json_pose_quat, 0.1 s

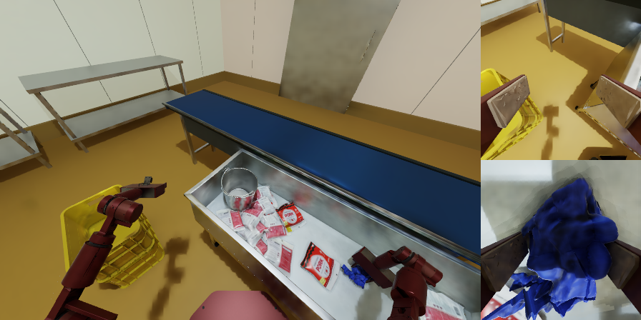R 315 -589 17, 0 0 -100, -86 -51 0, 64. L 600 409 321, 76 1 -64, 1 -100 -1, 74. Base. Camera 129 0 932, 73 0 -68, 0 -100 0
{"right": {"position": [0.315, -0.589, 0.017], "rotation": [0.000, -0.868, 0.496, 0.002], "gripper": 0.064}, "left": {"position": [0.600, 0.409, 0.321], "rotation": [0.005, -0.907, -0.005, -0.422], "gripper": 0.074}, "base": [0.000, 0.000, 0.000]}

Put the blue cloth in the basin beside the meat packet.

{"right": {"position": [0.315, -0.592, 0.021], "rotation": [-0.001, -0.868, 0.497, 0.001], "gripper": 0.063}}
